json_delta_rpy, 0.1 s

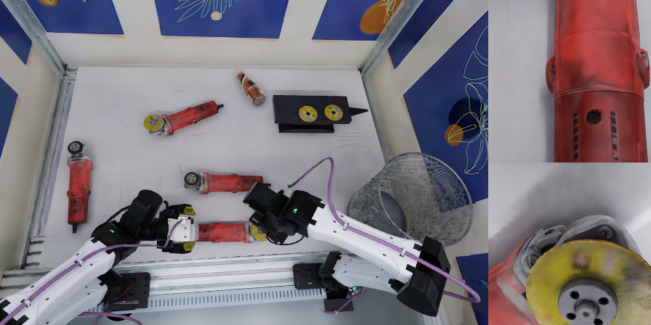R 137 -112 112, 9 13 -99, -64 -76 -16, 39. L 143 88 81, 11 -74 -66, -98 2 -19, 77. Camera -18 23 925, 39 -10 -91, -6 -99 9

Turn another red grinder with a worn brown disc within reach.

{"right": {"position": {"x": 8.7, "y": -16.9, "z": 4.3}, "rotation": {"roll": -2.5, "pitch": 1.6, "yaw": 2.9}, "grip": 0.42}, "left": {"position": {"x": 2.9, "y": 1.4, "z": 12.2}, "rotation": {"roll": 1.0, "pitch": 0.0, "yaw": 0.3}, "grip": 0.82}}
